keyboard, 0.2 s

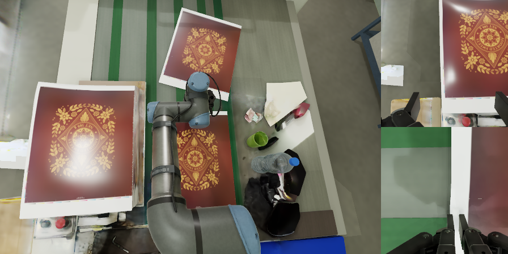R 114 902 329, 0 100 0, 4 0 -100, 8. L -463 482 -99, -4 86 51, 100 2 4, 88. Camera 923, 14 96 26, 99 -14 0

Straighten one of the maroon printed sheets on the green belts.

R> r2 z32
